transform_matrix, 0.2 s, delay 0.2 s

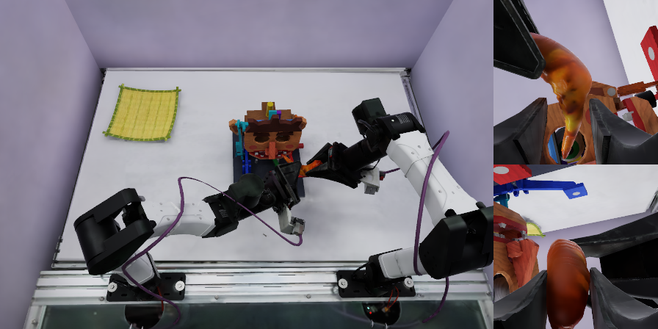R 243 -128 200, -1 55 -83, -97 20 14, 28. L 246 -85 188, 45 -87 -20, 1 23 -97, 33. Camera -164 54 954, 49 -2 -87, -2 -100 1
right matrix: -0.245 -0.969 -0.007 0.243 -0.809 0.201 0.552 -0.128 -0.534 0.141 -0.834 0.200; gripper: 0.028
left matrix: -0.893 0.014 0.450 0.246 -0.434 0.234 -0.870 -0.085 -0.118 -0.972 -0.203 0.188; gripper: 0.033

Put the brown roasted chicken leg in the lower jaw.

right matrix: -0.245 -0.969 -0.008 0.243 -0.808 0.200 0.554 -0.128 -0.536 0.142 -0.832 0.201; gripper: 0.000
left matrix: -0.888 0.014 0.460 0.240 -0.443 0.239 -0.864 -0.072 -0.122 -0.971 -0.206 0.189
